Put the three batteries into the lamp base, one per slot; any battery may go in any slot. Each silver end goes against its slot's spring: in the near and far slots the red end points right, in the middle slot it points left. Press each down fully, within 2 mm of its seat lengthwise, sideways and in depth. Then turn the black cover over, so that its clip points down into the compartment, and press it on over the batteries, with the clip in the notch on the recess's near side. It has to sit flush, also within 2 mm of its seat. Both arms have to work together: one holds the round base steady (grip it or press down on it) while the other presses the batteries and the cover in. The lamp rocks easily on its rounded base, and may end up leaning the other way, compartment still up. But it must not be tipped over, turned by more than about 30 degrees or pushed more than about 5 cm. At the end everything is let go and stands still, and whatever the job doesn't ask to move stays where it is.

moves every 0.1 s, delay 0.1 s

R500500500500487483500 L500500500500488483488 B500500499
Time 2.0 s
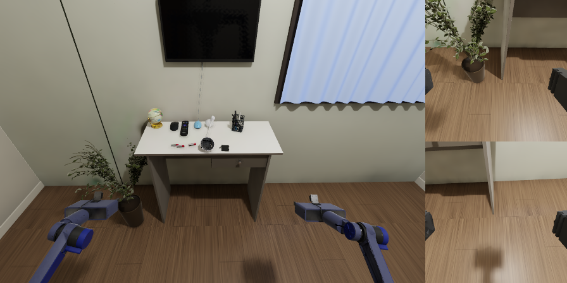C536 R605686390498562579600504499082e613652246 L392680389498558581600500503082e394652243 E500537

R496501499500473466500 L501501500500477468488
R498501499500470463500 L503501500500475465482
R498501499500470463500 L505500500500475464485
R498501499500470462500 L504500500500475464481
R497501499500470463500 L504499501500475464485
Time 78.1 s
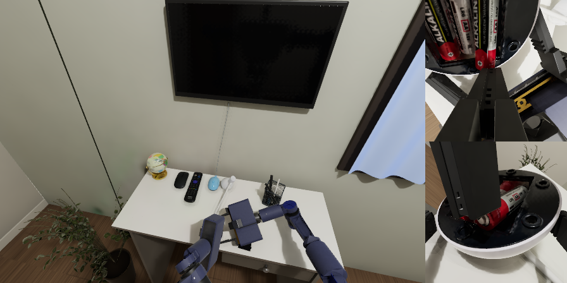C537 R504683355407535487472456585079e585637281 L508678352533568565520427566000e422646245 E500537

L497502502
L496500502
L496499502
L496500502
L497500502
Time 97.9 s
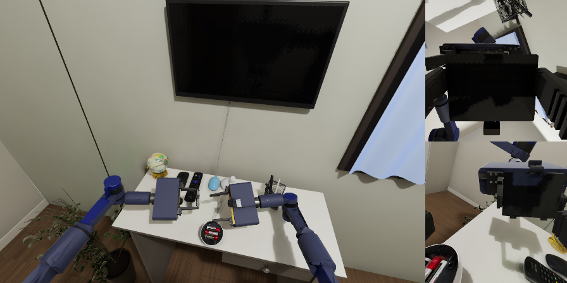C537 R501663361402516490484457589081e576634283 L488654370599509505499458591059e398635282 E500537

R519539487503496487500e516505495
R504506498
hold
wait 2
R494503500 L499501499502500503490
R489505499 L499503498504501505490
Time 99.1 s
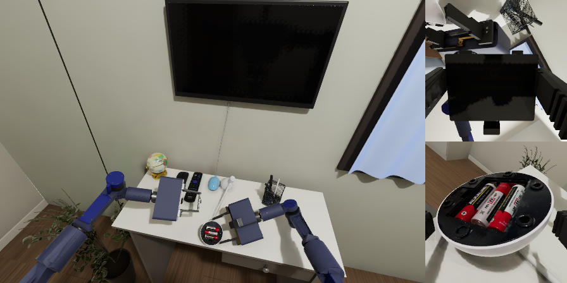C537 R504682355407535486471456585081e582637281 L489656368596527503512446583059e396635282 E500537

R496502499 L503507493511504514500
L503507494512504514490
R500500500500500500485 L503507494512504514490
R500500500500500500485 L503507493511504514504
R500501499500500500486 L503507493511504514500
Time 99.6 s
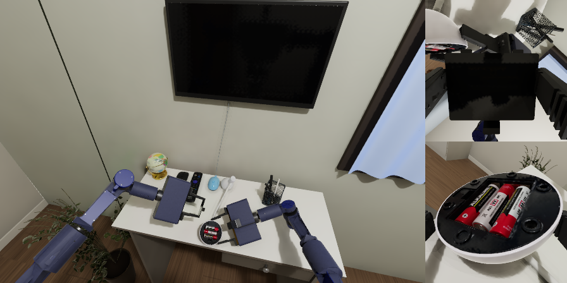C537 R502683355407535486471456585081e581637281 L491660364586551505534436569059e394635282 E500537

R500501498500500500486 L503507493511504513490
R500501498500500500486 L502507493511504513490
R500501499 L502507493511504514504
L504504494512504514500
L506502494512504514490
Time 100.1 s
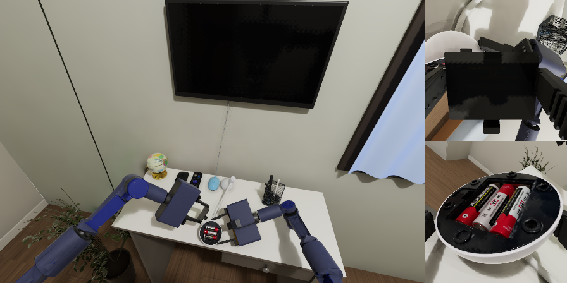C537 R502683354407534486471456585081e581637280 L492664361570570512556435552059e394634282 E500537

L505504494511504514490
L504506494511504513504
L503506494511504513500
L503506494512504514490
L504506494512504514490
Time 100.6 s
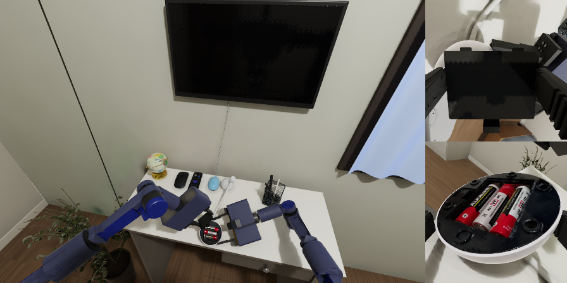C537 R502683354407534486471456585081e581637280 L494667357551583524576444534059e396633284 E500537

L503506494511504514504
L503505494511504513500
L504505494511504513490
L504506494511504514490
L503505494512504514504
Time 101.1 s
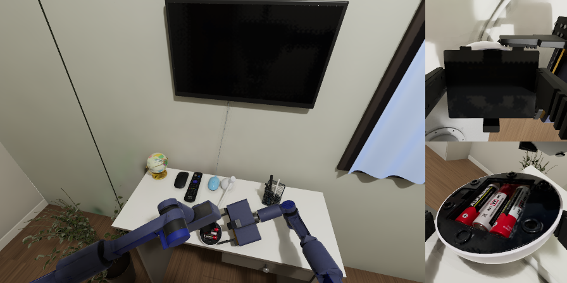C537 R502683354407534486471456585081e581637280 L496670354530587539591462517059e401632285 E500537

L503506494512504513500
L502507494511504513490
L501504497506502508490
L502503497506502507504
L502504496508502510500
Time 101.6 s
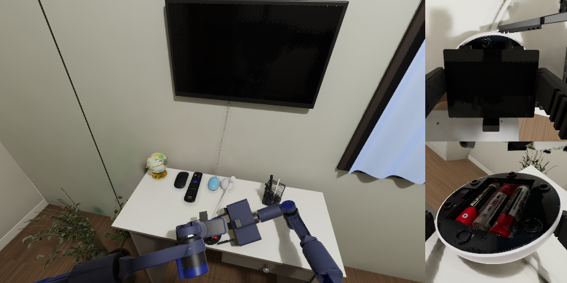C537 R502683354407535486471456585081e581637280 L497672351514584553598480505059e406631285 E500537

L502503496506502508490
L502502496506502507490
L502503497507502508504
L503503497507503508500
L501502497505502506490
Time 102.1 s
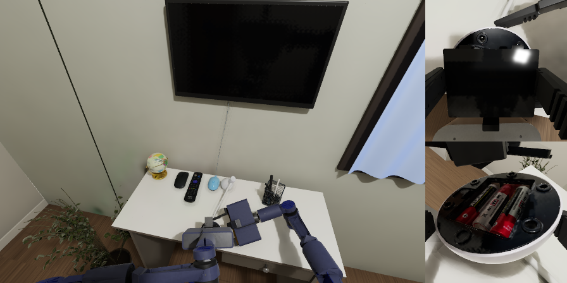C537 R502683354407535486471456585081e581637280 L498674350504578563600496499059e411630285 E500537

L501502497503501504490
L501502497503501504504
L501502498504501504500
L501502498503501504490
L501502497503501504490
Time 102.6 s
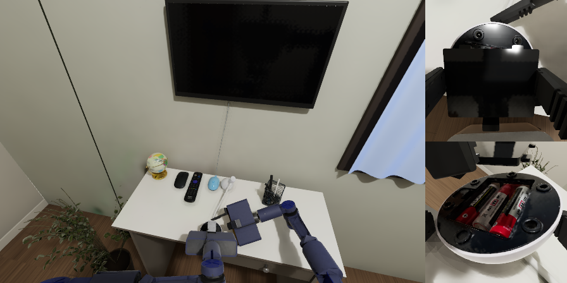C537 R502683354407535486471456585081e581637280 L499675348499573568600505497059e414630285 E500537

L501502497503501504504
L501502498503501503500
L501502498504501504490
L501502497504501505490
L502502497504502505504
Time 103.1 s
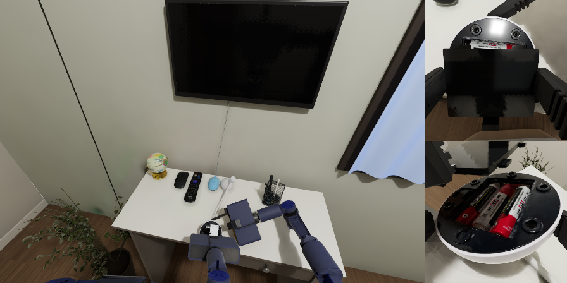C537 R502683354407535486471456585081e581637280 L499676347494568573599513495059e417630285 E500537

L502502498504502505500
L501502498504501505490
L501501498503501504490
L501501499501500501504
hold
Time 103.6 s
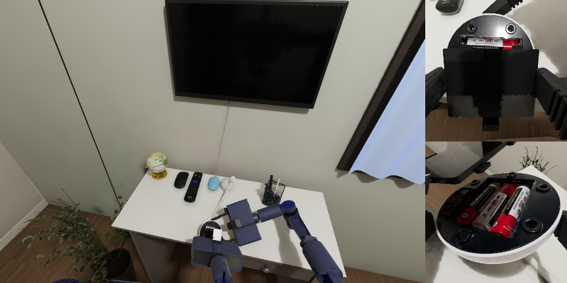C537 R502683354407535486471456585081e581637280 L500677346491563577598521494059e420629284 E500537

L500500500500500500490
hold
L498501504501501500504
L497501509502501500500
L496501510503501499490
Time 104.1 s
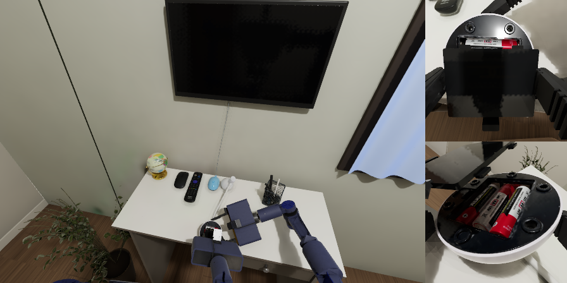C537 R502683354407535486471456585081e581637280 L500677347492562578597521494059e419629284 E500537

L497501508
L497501507502501500504
L498502506
L498504505500500500490
L499503504
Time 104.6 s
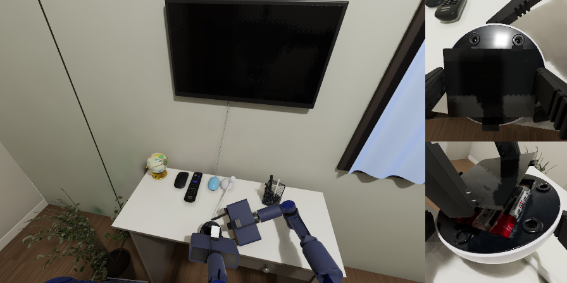C537 R502683354407535486471456585081e581637280 L499678351493559580598521493059e417629285 E500537

L501502501500500500504
L504502498
L504502498500500500490
L503501499
L503502499500500500504
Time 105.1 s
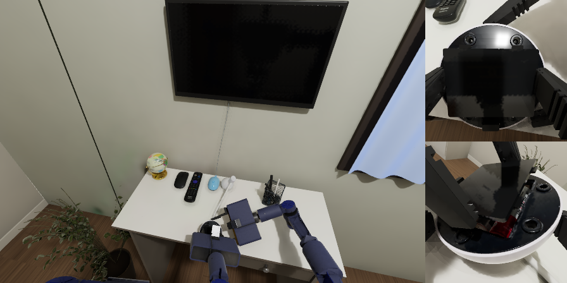C537 R502683355407535487472456585081e581637280 L500679352493559581598521493059e418629285 E500537

L503503499
L502502499500499500490
L499501499
L498502500500500499504
L497502501
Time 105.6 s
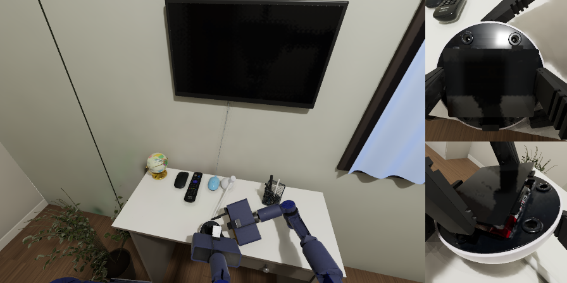C537 R502683355407535487471455585081e581637280 L500679352492558581597522494059e419629284 E500537

L498502500499500500490
L498503500
L498504500500500500504
L498504500
L498503500500500500490
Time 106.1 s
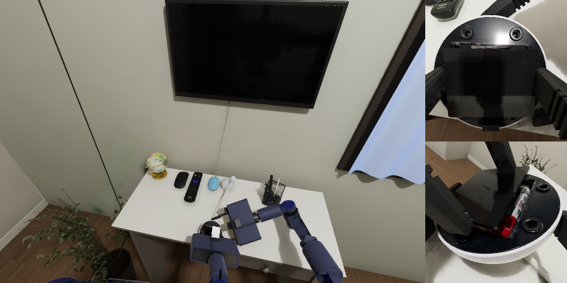C537 R502683355407535487472456585080e581637280 L499680352493559581598521493059e418629284 E500537

L499502500
L499501500500500500504
hold
L500501500500500500490
L500501500500500500514
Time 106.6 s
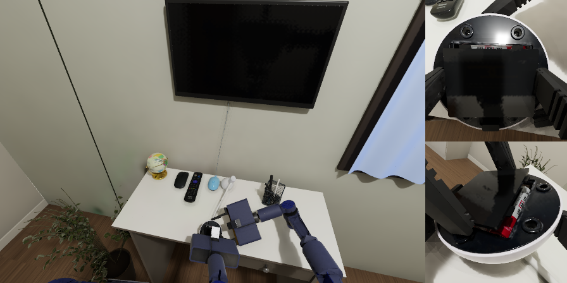C537 R502683355407535487471456585080e581637280 L499680352493559581598521493059e418630284 E500537

L500501499499500500513
L500501499499500500505
hold
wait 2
L501494499
L503489496
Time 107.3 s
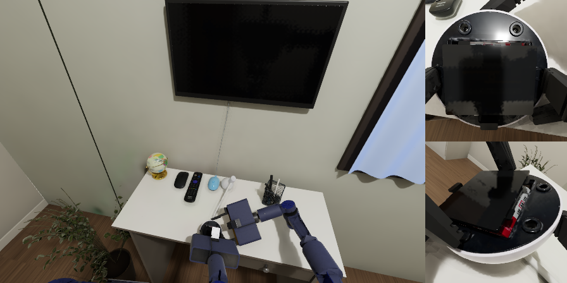C537 R502683355407535487472456585080e581637280 L499681351493559580598521493071e418630284 E500537

L504488496499500500500
L503493498499500500470
L501498499500500500469
L500500499500500500483
L501500500500500500495
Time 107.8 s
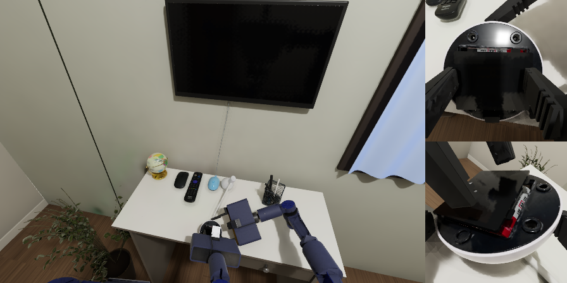C537 R502683355407535487472456585080e581637280 L499678350492560580598521494045e418629285 E500537

hold
hold
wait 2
L500505502
L500510503
L500505505
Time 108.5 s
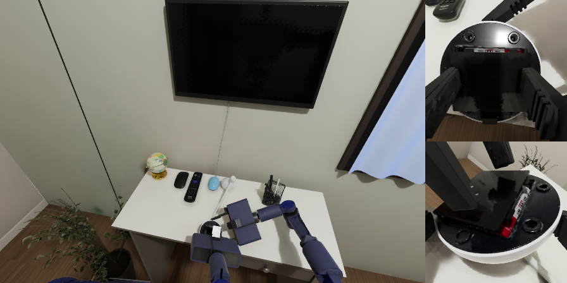C537 R502683355407535487472456585080e581637280 L500679351493560580598521493042e419629285 E500537

L500498507
L499496507
L500497506
L500503503
L500507501
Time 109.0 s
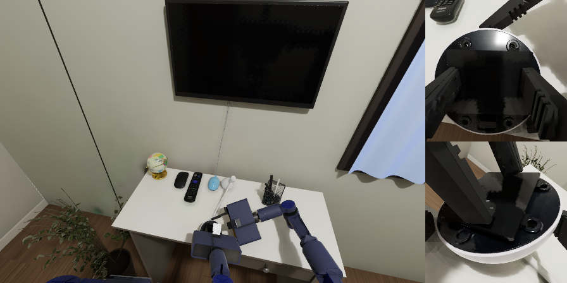C537 R502682355407535487472456585080e581637280 L500678353493560580598521493042e419628285 E500537

L500505500
L500503500
R499500498 L500497497
R499500498 L500491494
L500489494
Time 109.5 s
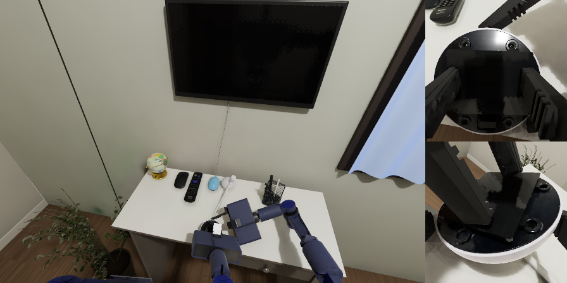C537 R502682355407535487472456585080e581637280 L500678353493560580598521493042e419628285 E500537

L501488494
L501493497
L501493497
L501489495
L501487495
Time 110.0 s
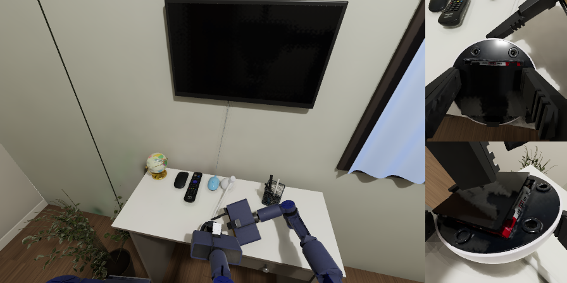C537 R502682355407535487471456585080e581637280 L500673350492560580598521494042e419628285 E500537

L501489496
L500495498
hold
hold
hold
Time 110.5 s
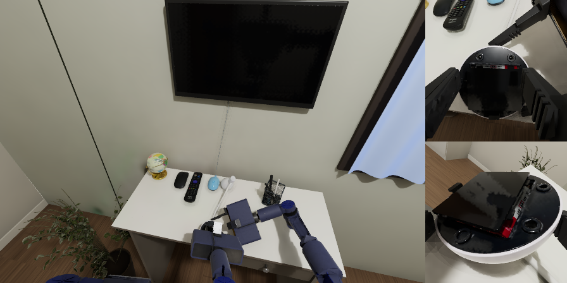C537 R502682355407535487471456585080e581637280 L501670349492560580598521494042e419628286 E500537

L499505500
L499509500
L499509500499501501500
L498509500
L498508500
L498507500
